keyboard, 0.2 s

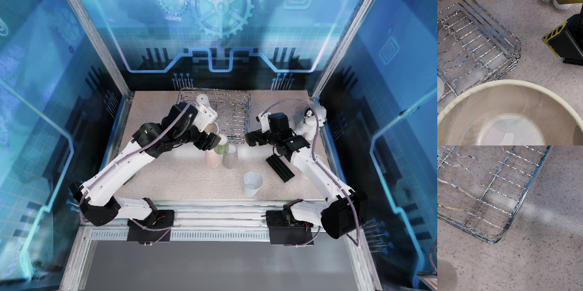R 173 748 496, -28 68 68, 92 0 38, 92. L -35 612 412, 57 64 52, 68 0 -74, 71. Camera 957, 0 87 50, 100 0 0

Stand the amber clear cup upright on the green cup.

L> d24 f26 w23 k1 j1 x11
